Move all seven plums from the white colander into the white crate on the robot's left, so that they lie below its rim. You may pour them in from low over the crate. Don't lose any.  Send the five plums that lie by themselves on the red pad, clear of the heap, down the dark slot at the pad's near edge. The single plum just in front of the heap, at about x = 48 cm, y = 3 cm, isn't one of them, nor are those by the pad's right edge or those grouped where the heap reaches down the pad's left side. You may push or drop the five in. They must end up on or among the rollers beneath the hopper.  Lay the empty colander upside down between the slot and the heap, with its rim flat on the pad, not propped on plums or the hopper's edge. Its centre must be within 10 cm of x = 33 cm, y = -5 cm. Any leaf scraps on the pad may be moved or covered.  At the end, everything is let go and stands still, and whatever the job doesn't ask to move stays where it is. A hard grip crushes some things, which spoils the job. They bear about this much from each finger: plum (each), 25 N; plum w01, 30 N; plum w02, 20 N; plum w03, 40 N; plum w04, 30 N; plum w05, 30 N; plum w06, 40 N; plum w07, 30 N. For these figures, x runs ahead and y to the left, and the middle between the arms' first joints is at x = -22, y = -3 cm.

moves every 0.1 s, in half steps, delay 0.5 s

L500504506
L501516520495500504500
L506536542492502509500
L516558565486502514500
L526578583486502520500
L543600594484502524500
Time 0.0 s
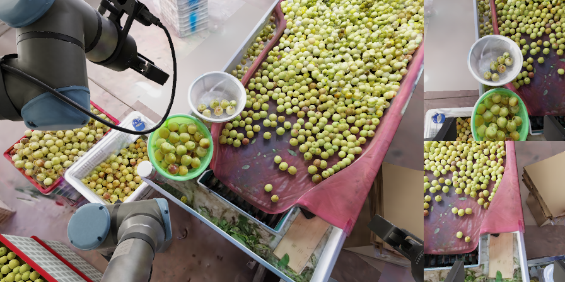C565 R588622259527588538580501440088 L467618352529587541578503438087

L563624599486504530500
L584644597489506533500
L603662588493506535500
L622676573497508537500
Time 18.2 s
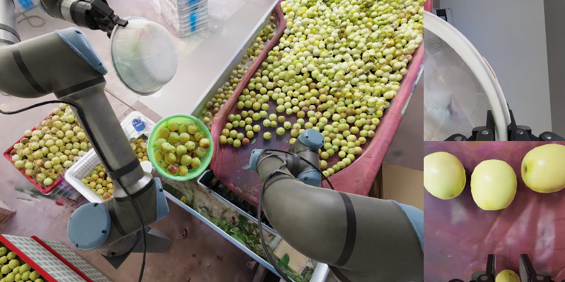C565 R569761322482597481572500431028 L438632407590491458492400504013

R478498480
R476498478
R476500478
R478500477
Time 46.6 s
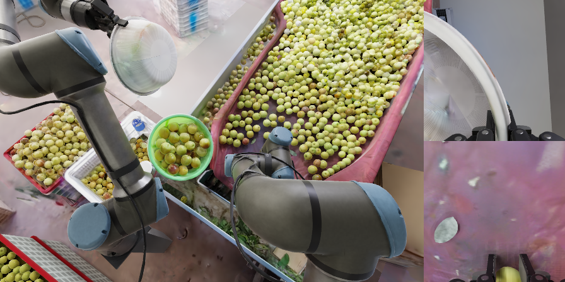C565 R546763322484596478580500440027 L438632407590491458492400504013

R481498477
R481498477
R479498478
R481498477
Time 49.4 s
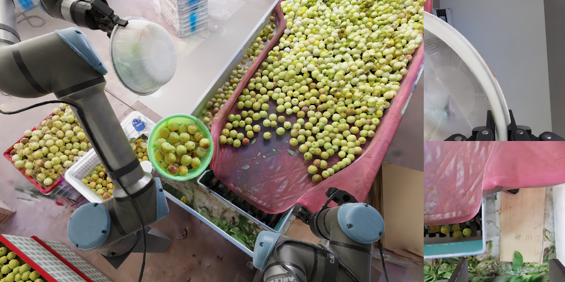C565 R580703270507599510579500439082 L438632407590491458492400504013

hold
hold
hold
hold
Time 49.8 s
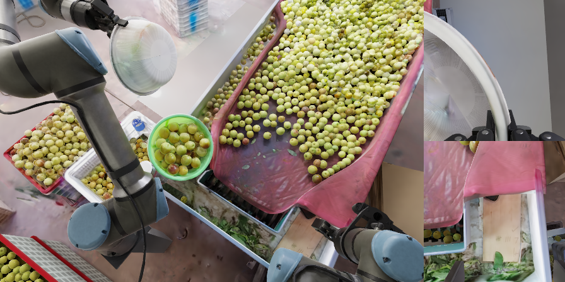C565 R590689260513598516579500439088 L438632407590491458492400504013

L511506501500502500490
L547524503500510500490
L601550501499522498490
L656578496499534498490
L702600482497542497490
L739618458497548497490
L765634426497554497490
L674590442499536498490
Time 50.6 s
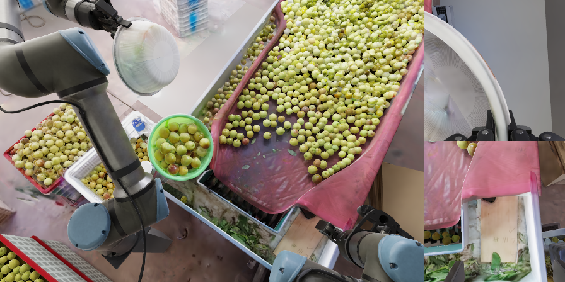C565 R590689260513598516579500439088 L446636407588491453492400504013

L677594419499538498490
L699608385497544497490
L677596393497540497490
L658596377496538498490
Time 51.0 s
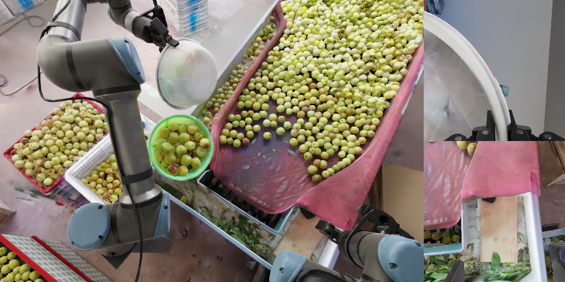C565 R590689260513598516579500439088 L487656401570489430492401508013

L660606349497540500490
L644594363497536500490
L618584364499532498490
L606584353497534500490
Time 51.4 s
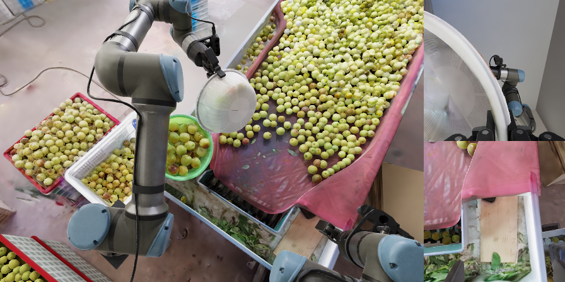C565 R590689260513598516579500439088 L522674382549487414493401512013

L624604312497540500490
L582578352497530500490
L546550406499518498490
L519524458497508500490
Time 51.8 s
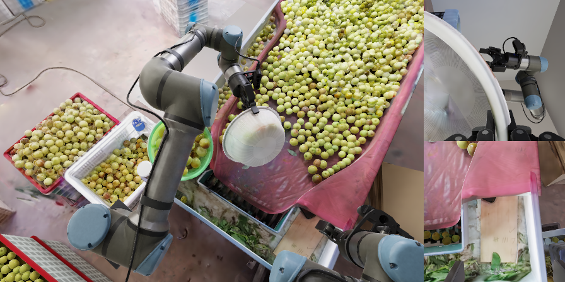C565 R590689260513598516579500439088 L543688362532485406495401514013

L505508490
hold
hold
hold
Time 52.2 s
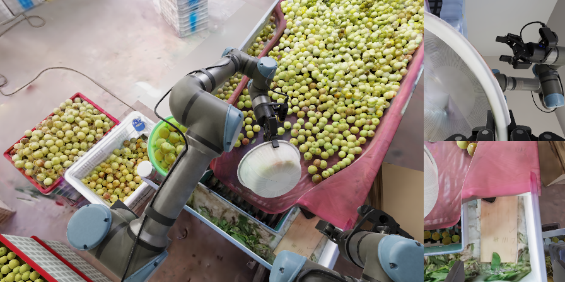C565 R590689260513598516579500439088 L561704332511484402498401516013

L503510495500502500490
L507518486497504500490
L510524481496506498490
L509524479493506498490
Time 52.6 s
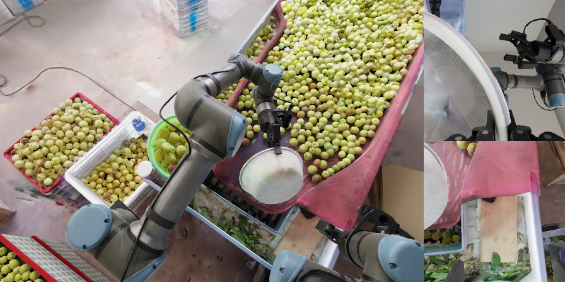C565 R590689260513598516579500439088 L562704331510483402498401517013

L507522481493506498514
L507524481494506500500
L505514493497504500517
L502506506500502500512
L499498517506500500514
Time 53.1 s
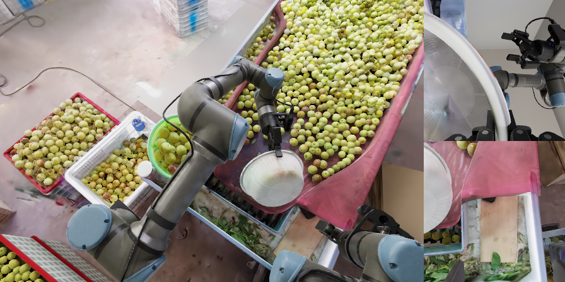C565 R590689260513598516579500439088 L563708328507481402498402519013

L497502521514498501511
L497506524523498502521
L499506524525498502512
L499508524527498504521
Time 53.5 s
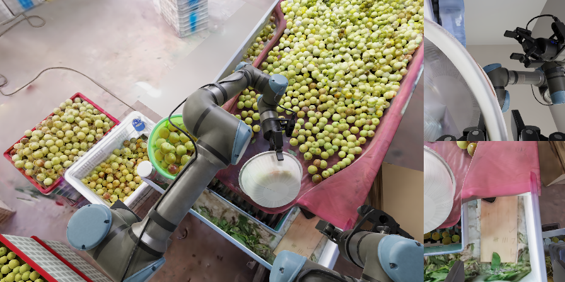C565 R590689260513598516579500439088 L565711326505479402498402521029

L498508523527496504511
L498512523525496502517
L498516523524498501508
L497520521521498500514
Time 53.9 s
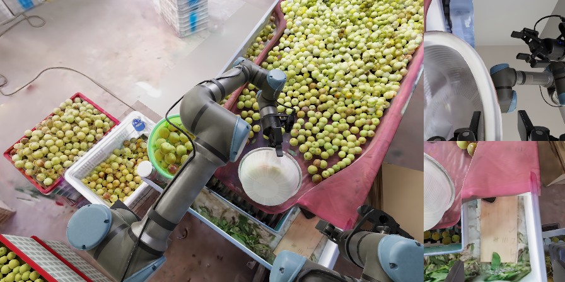C565 R590689260513598516579500439088 L564712330506490401499401510050

L497522521520498502507
L497522521520498502513
L498524520520498502507
L497522518517498501512
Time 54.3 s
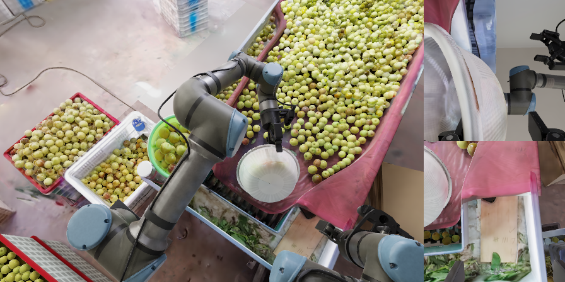C565 R590689260513598516579500439088 L564715334508506400501400494068

L498522520514498501506
L497522521514500501506
L497524521513500500500
L497524518511500501500
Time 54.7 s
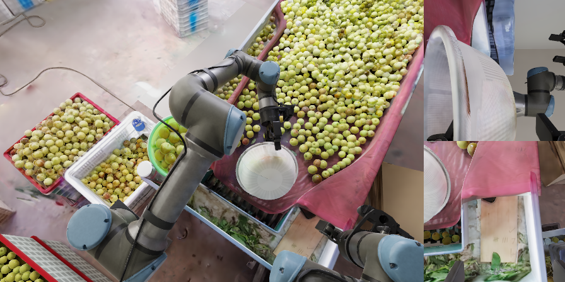C565 R590689260513598516579500439088 L564720338509518402502402482081

L497524518508498501500
L496526517507500502500
L497526518506500500500
L499528517507500502500
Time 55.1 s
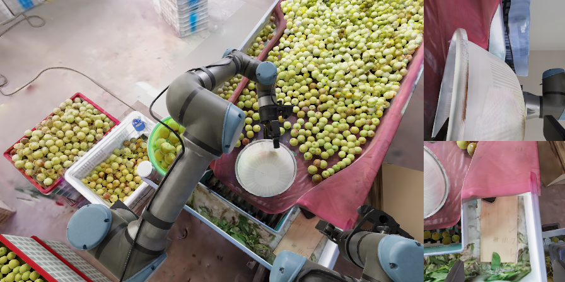C565 R590689260513598516579500439088 L563725341509527404503404474087

L499528517508500501500
L496528517508500501500
L496530517506500500500
L497530515506500500500
